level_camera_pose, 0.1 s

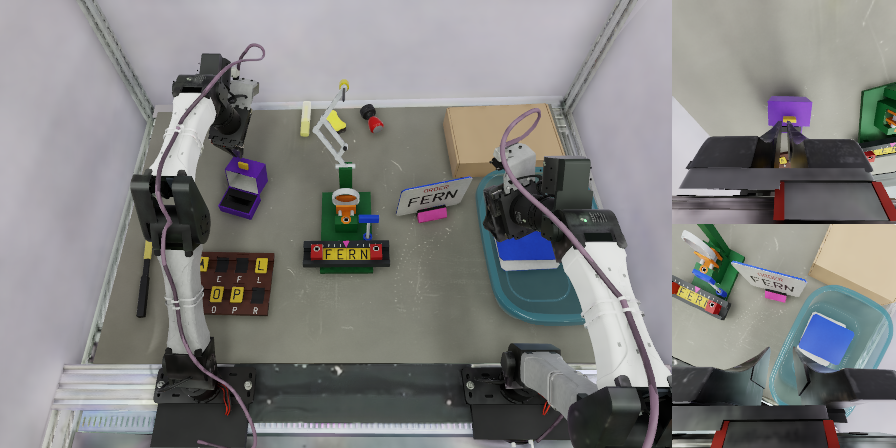R 277 760 437, -30 71 64, 90 0 43, 39. L -258 832 671, 10 93 35, 96 1 -29, 9. Camera 959, -3 87 49, 100 4 0
R569690359470571564590500543039 L435708418510593535596501471009

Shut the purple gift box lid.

R569690359469570564590500543040 L439708421512594533595500468009
